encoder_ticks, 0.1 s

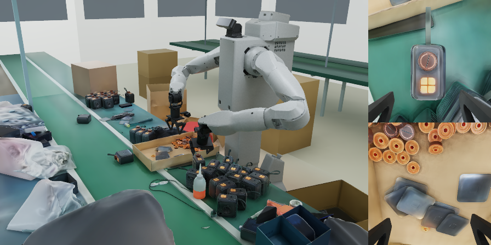R joints -50 -53 78 120 36 39 82, 398 -132 146, 0 0 -100, -27 96 0, 89. L joints 35 70 -67 -120 10 27 54, 369 194 132, -7 -42 -91, -99 15 0, 74. Camera 1008 1701 902, -32 -88 -34, -94 34 0
1482,1445,2940,3414,2462,2487,2980,89,2449,2847,1286,683,2157,2361,2663,74

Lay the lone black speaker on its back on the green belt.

1482,1445,2940,3414,2462,2487,2980,90,2447,2839,1283,690,2155,2357,2666,74
